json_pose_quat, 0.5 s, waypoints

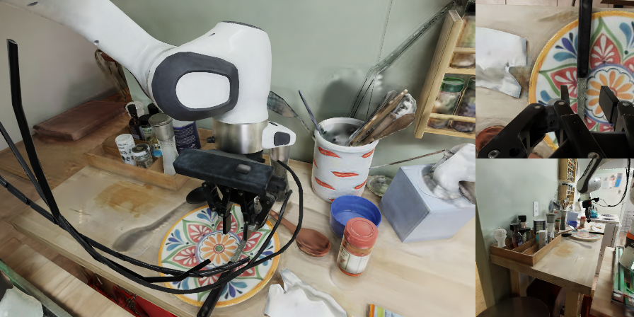R 315 -343 118, -25 -3 -97, -7 100 -1, 38. Camera 35 -540 528, 68 44 -58, 49 -87 -8
{"arm": {"position": [0.315, -0.343, 0.118], "rotation": [0.128, 0.035, -0.991, 0.009], "gripper": 0.038}}

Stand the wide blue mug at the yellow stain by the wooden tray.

{"arm": {"position": [0.395, -0.398, 0.132], "rotation": [0.018, 0.043, -0.999, 0.026]}}
